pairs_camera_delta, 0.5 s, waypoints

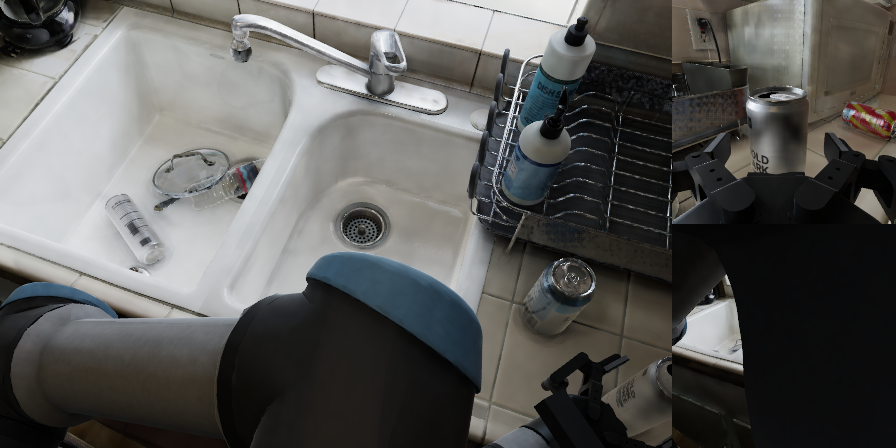R 350 195 636, 89 -32 32, 44 77 -46, 85. Camera 758, 0 -53 -85

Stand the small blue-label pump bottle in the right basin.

position x=-56 y=-101 z=-54 rotation rx=-13.4 ry=-16.2 rz=-1.2 grip=-1
